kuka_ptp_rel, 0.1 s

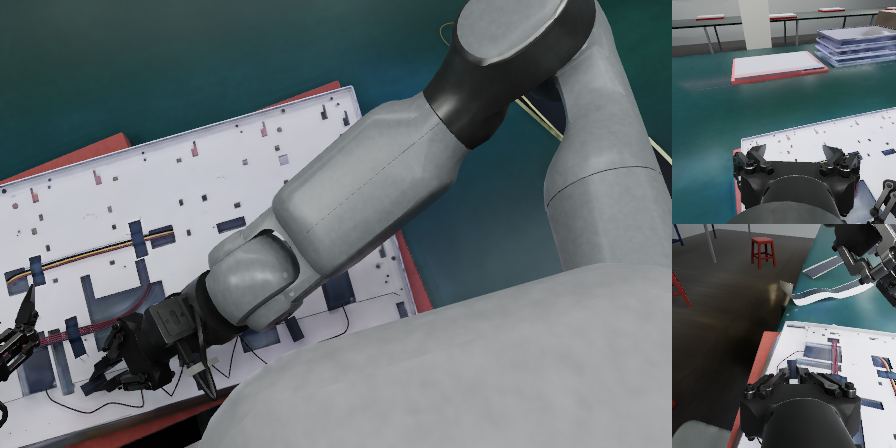R joints 12 80 -91 107 63 -14 6, 179 276 104, -15 76 -63, 97 25 6, 14. L joints 115 -69 -73 -136 -24 33 32, 303 334 214, 80 -22 -56, -27 -96 0, 89. Camera 110 -7 1065, 18 -5 -98, -28 -96 0

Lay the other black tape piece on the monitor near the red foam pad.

R: GRIP(7.1)
